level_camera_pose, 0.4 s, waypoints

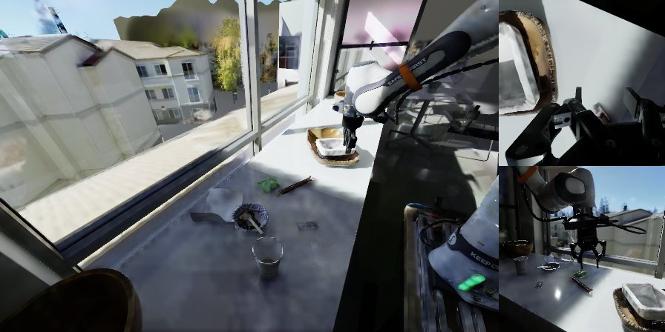R 415 417 726, 11 99 10, -22 12 -97, 57. Camera 615, -3 56 83, 100 6 0
R604604431511599510478512403057

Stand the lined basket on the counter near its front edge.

R614611465501599517497517401057
